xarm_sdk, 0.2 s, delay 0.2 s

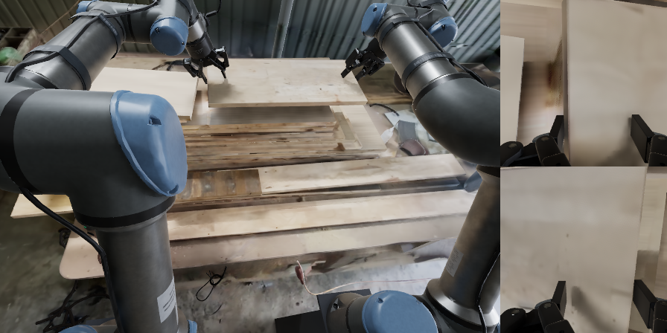R 751 -450 344, 12 35 -93, 11 -94 -33, 62. L 739 44 340, 16 -33 -93, 1 -94 33, 62. Camera 25 43 849, 55 -13 -82, -10 -99 9
right.set_servo_cartesian([750.6, -450.3, 343.7, -160.2, -8.4, 3.7])
right.set_gripper_position(603)
left.set_servo_cartesian([739.3, 43.9, 340.1, 160.3, -8.3, 3.6])
left.set_gripper_position(605)

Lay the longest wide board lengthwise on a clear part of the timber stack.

right.set_servo_cartesian([752.0, -460.5, 321.4, -159.7, -8.5, 3.7])
right.set_gripper_position(598)
left.set_servo_cartesian([739.7, 20.4, 318.8, 159.8, -8.3, 3.2])
left.set_gripper_position(598)
